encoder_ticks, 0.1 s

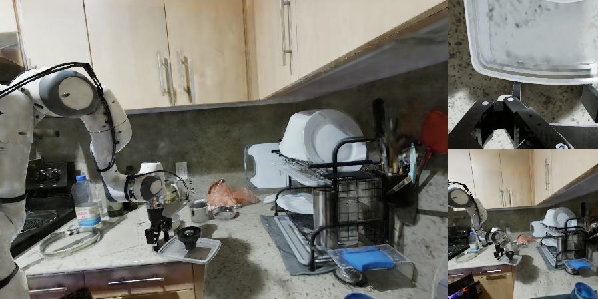R joints -15 16 33 -141 -20 154 -84, 453 165 11, 2 0 -100, -89 -46 -2, 67. Camera 83 -651 481, 68 73 -11, 72 -69 -7
1874,2230,2420,443,1816,3797,1093,67

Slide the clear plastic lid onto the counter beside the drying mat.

1868,2245,2419,461,1814,3783,1069,68
